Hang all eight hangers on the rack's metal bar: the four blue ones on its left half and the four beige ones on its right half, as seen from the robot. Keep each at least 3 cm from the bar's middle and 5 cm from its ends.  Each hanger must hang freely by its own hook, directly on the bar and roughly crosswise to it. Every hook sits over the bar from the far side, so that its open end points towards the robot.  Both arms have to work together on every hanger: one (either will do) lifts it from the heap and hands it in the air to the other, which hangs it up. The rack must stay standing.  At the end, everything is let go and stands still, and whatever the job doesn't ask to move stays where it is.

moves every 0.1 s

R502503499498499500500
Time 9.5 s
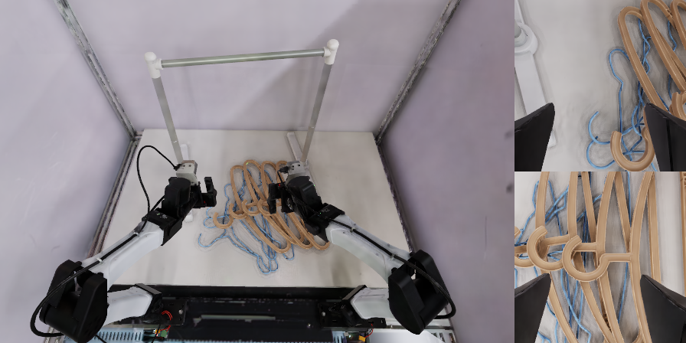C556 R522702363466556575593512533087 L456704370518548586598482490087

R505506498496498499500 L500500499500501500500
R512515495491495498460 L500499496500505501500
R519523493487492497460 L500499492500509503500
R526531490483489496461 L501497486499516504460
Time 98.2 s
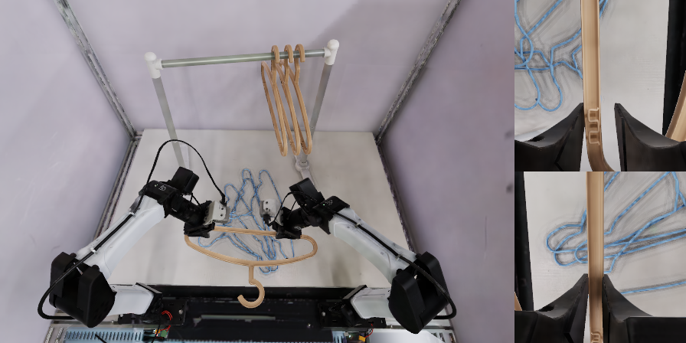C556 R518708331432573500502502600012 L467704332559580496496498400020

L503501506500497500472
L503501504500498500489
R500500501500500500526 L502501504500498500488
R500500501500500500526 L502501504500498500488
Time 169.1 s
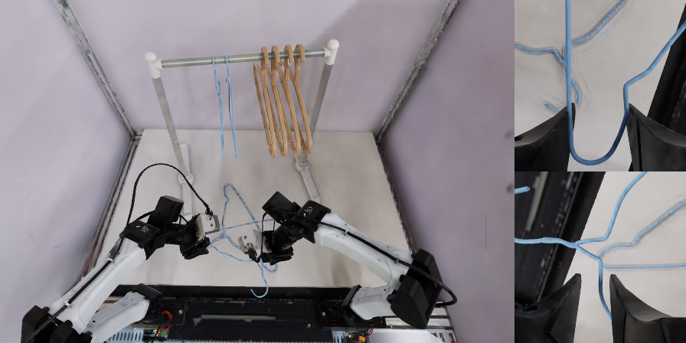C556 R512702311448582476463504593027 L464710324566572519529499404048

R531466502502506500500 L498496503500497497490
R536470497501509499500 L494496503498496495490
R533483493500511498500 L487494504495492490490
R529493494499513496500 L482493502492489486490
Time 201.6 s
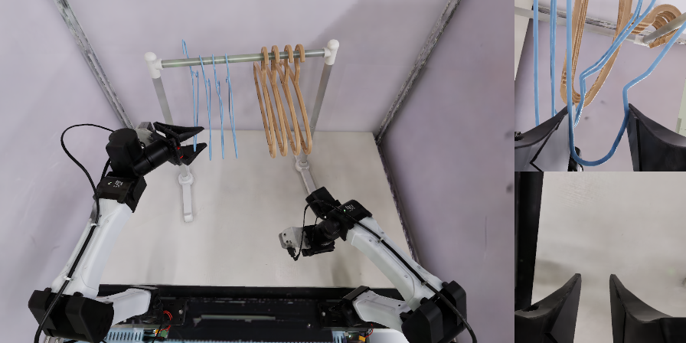C556 R546707321467594497472493596027 L466637372563513576494403522047

L502499496508498498490
L501499496507498498490
L500499497507498498490
L499498498506498499490
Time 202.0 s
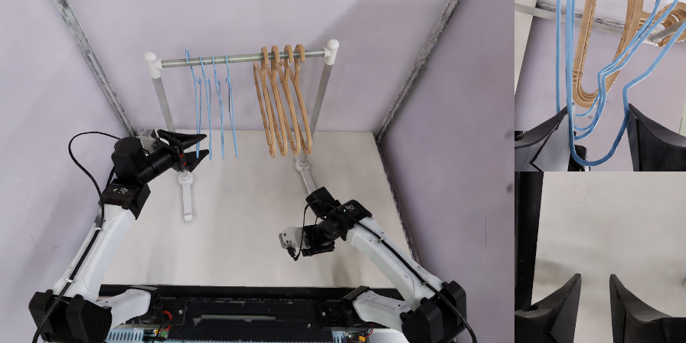C556 R546707321467594497472493596027 L467642370564513576494403522047

L499495499506498499490
L499494499506498499490
L499494499506498499490
L499495499505498499490
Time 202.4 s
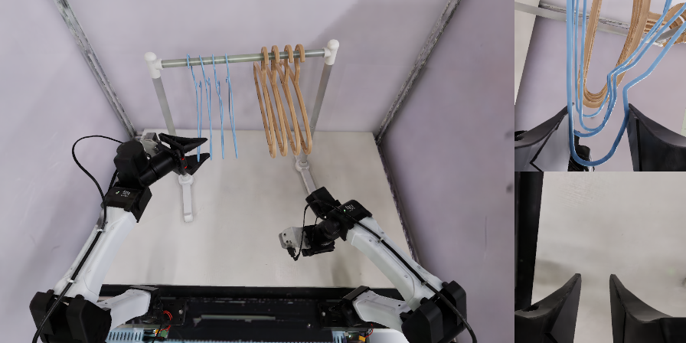C556 R546707321467594497472493596027 L467645370564514576494403522047

L498493499505498499490
L498493500505498499490
L499495500504498499490
L499494501504498499490
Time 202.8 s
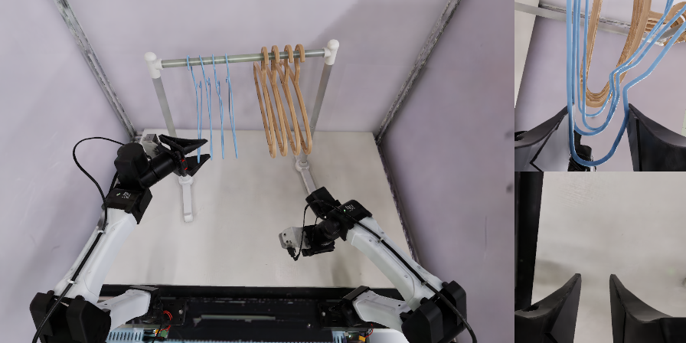C556 R546707321467594497472493596027 L467645369564513576494402521047

L499494501503498499490
L499493501503498499490
L498493501503498499490
L498493501503498499490
L498493501503498499490
L498493501503498499490
L499493501503498499490
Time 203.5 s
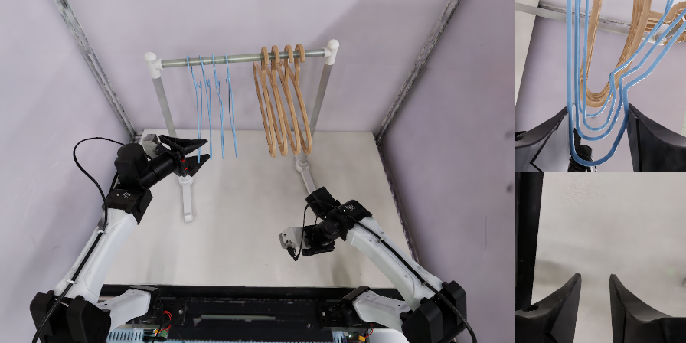C556 R546707321467594497472493596027 L467646369564513576494402521047

L499493501503498499490
L499493500503499499490
L499493500503499500490
L499493500
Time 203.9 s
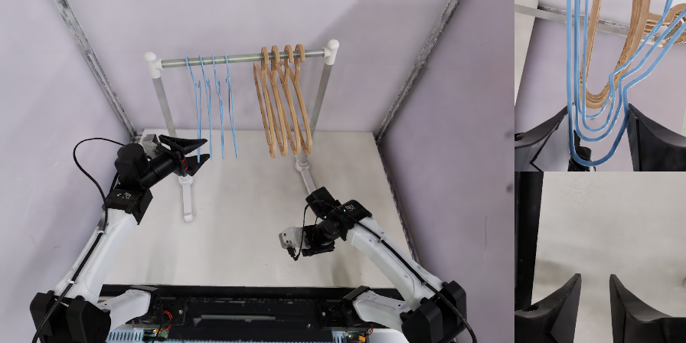C556 R546707321467594497472493596027 L467645370563512577494402521047

L499494500
L499493500
L499493499
L499493500
L499494500
L499494500
L499494500
L499494500
L499494500
L499494500
L500494499
L500495500
L500497500
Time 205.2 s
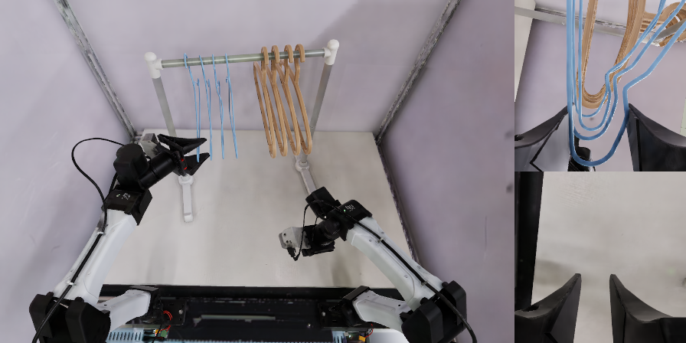C556 R546707321467594497472493596027 L467644369563511577493402519047

hold
hold
hold
L501499500500500500537
L501500500500500500537
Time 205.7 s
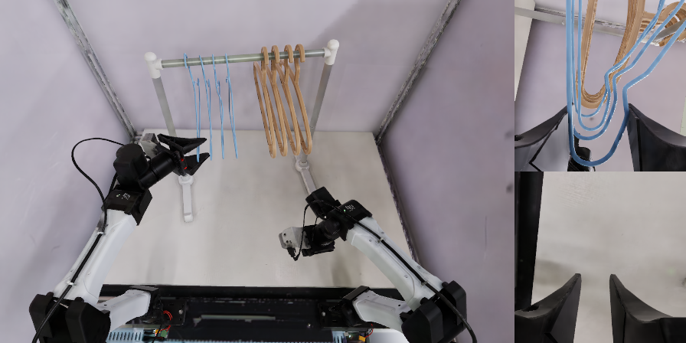C556 R546707321467594497472493596027 L467644369563510577493402519064

L500501500500500500535
L500503499
L495505492
L489507486
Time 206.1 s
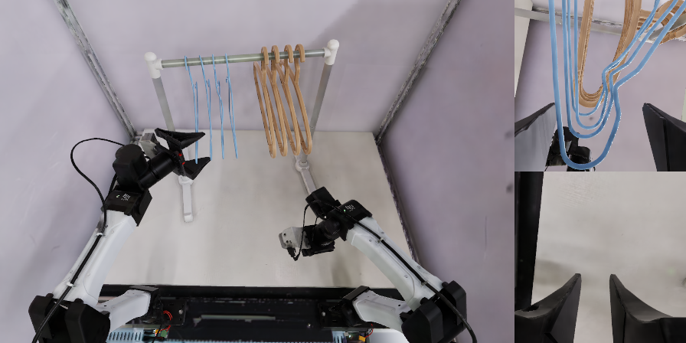C556 R546707321467594497472493596027 L467643368563509577493402517083

L481508475500502502500
L476508470501504504500
L481510473500505505500
L487516474500509508500
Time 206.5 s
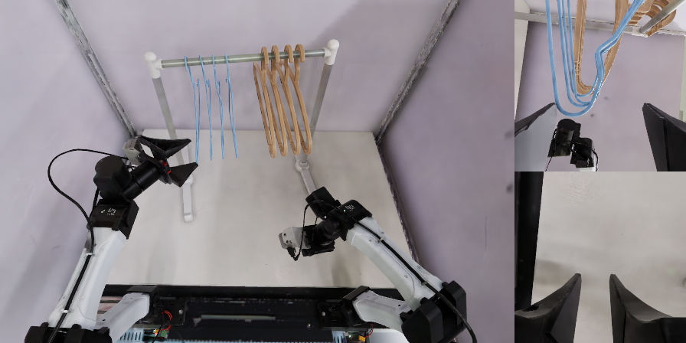C556 R546707321467594497472493596027 L459641361561505579494401510083

L493522477499511509500
L493526479499511510500
L494524482499510509500
L497521483500510509500
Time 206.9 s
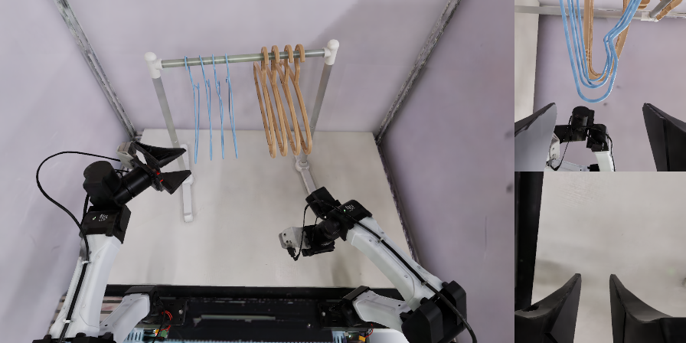C556 R546707321467594497472493596027 L456643356566506575503400506083

L499520485500510508500
L499521487499510508500
L499520488499509507500
L499519489499508506500
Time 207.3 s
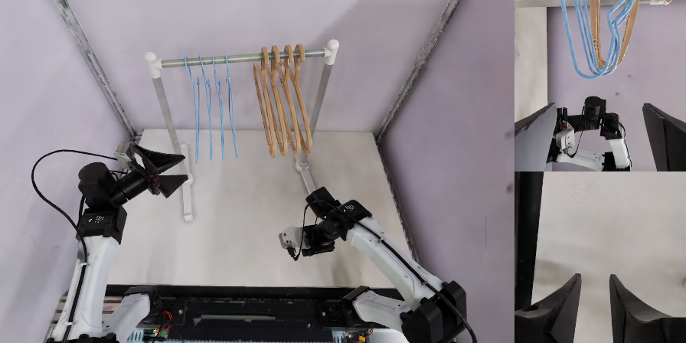C556 R546707321467594497472493596027 L455645353570508571510400501083

L499518490499508506500
L499518490499508506500
L499516492498506504500
L500514494496505503500
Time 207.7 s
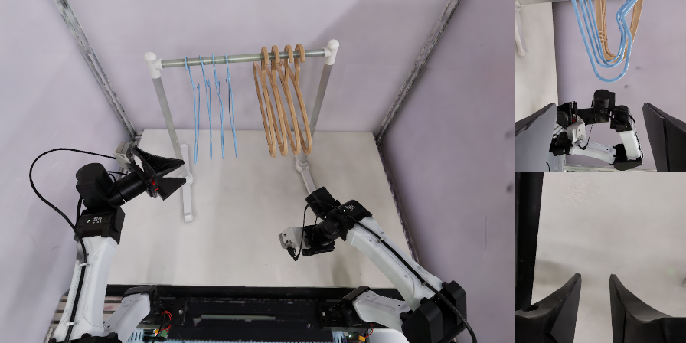C556 R546707321467594497472493596027 L454647351572509569515401497083

L501513495496504501500
L500512496495503501500
L500511497495503500500
L500511497495502500500
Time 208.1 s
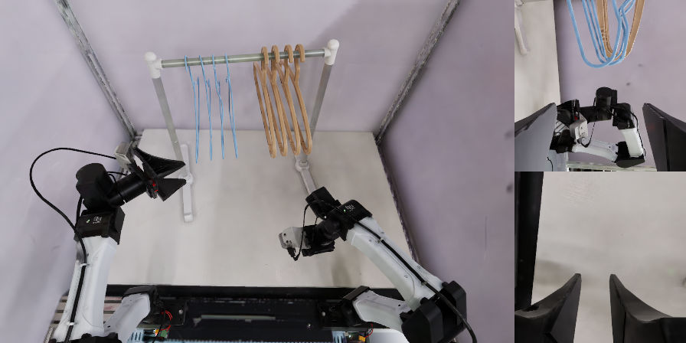C556 R546707321467594497472493596027 L454647350573509568516401496083

L500510498495502500500
L500510498495502500500
L500511498495502500500
L500511498495502500500
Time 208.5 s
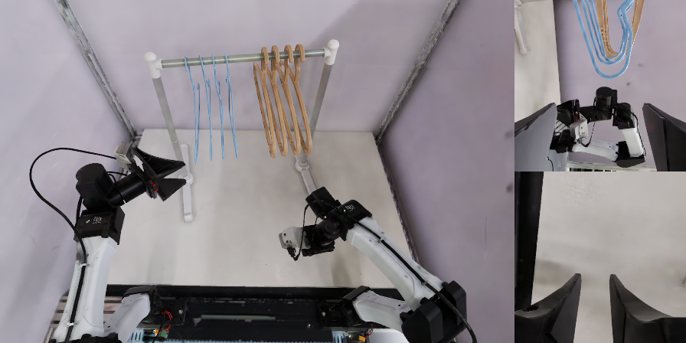C556 R546707321467594497472493596027 L454647350573509568516401496083

L500511498495502500500
L500510498495502500500
L500511498494502500500
L499510499495502499500
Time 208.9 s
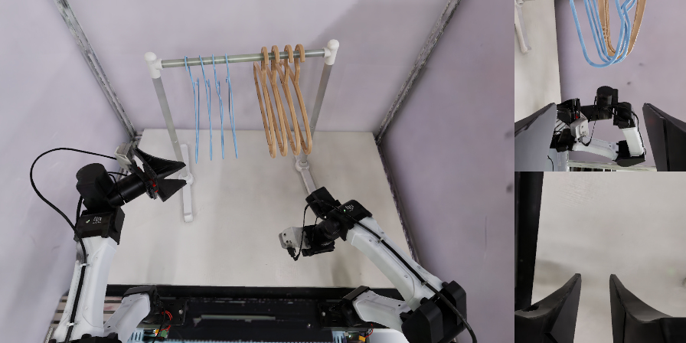C556 R546707321467594497472493596027 L454648350573510568516401497083

L499508499495502499500
L499507499496501499500
L500508500496501499500
L500508500496501500500
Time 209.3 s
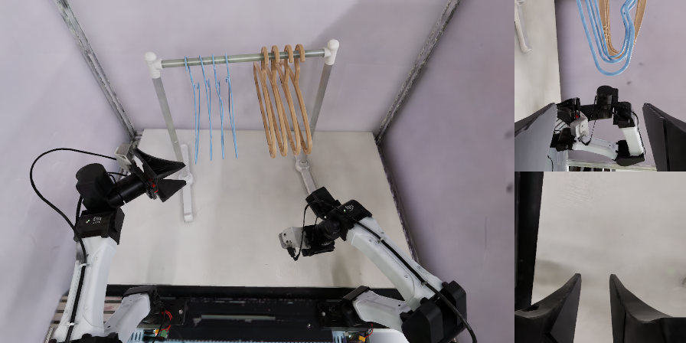C556 R546707321467594497472493596027 L454648350573510567516401497083

L500507500496501500500
L500507500496501500500
L500507500496501499500
L500506500497501499500
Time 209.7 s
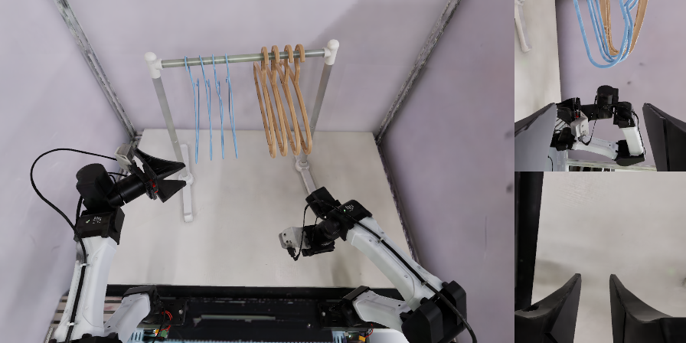C556 R546707321467594497472493596027 L454648350573510567516401498083

L500506500497501499500
L500506500497501499500
L500505500497501500500
L500505500497501500500
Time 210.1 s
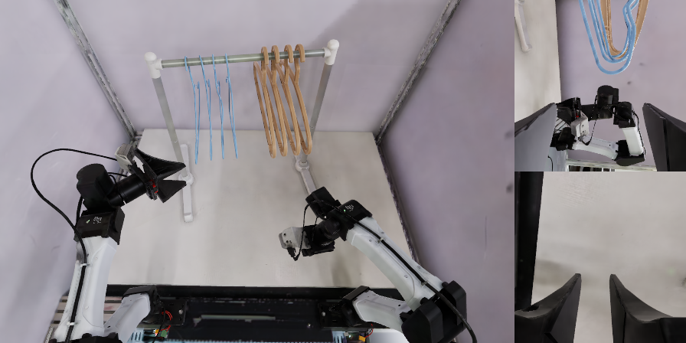C556 R546707321467594497472493596027 L454648350573510567516401498083

L500505500497501500500
L500505500497501500500
L500505500497501500500
L500504500497501499500
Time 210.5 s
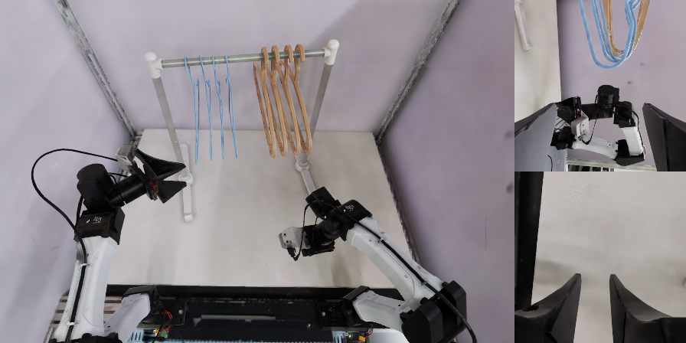C556 R546707321467594497472493596027 L454649350573511567516401499083

L500503500
hold
hold
hold
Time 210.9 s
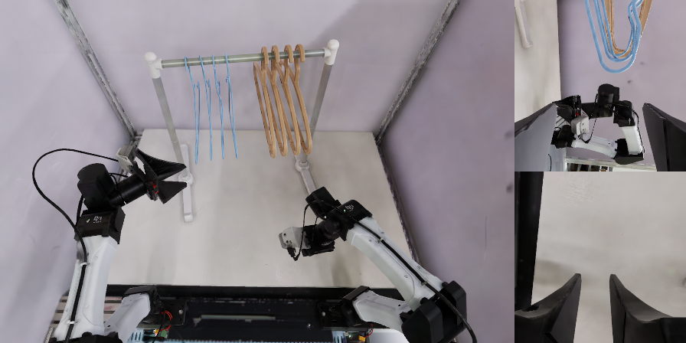C556 R546707321467594497472493596027 L454649350574512566516401500083

hold
hold
hold
hold
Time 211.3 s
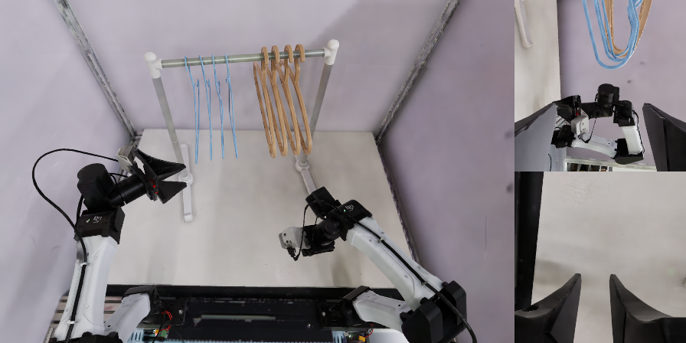C556 R546707321467594497472493596027 L454649350574512566516401500083

hold
hold
hold
hold
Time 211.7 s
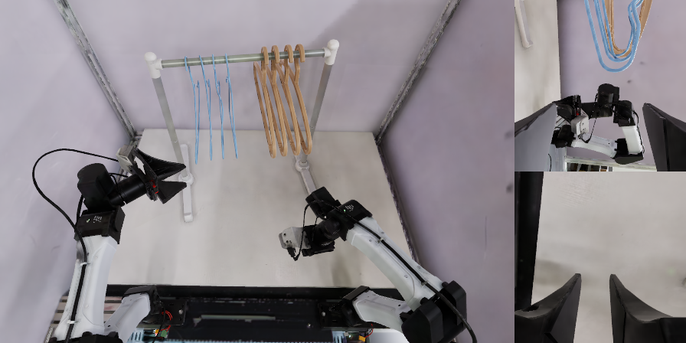C556 R546707321467594497472493596027 L454650350574512566516401500083

hold
hold
hold
hold
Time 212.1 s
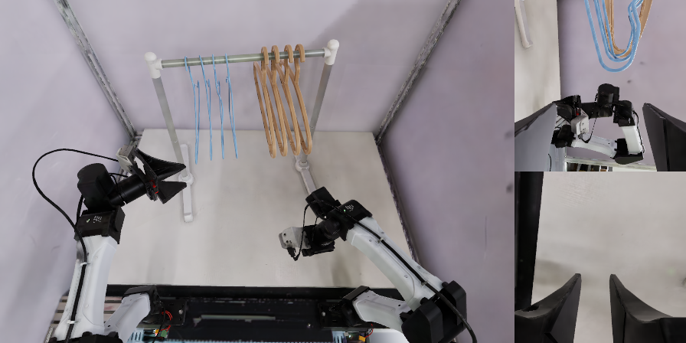C556 R546707321467594497472493596027 L454650350574512566516401500083

done
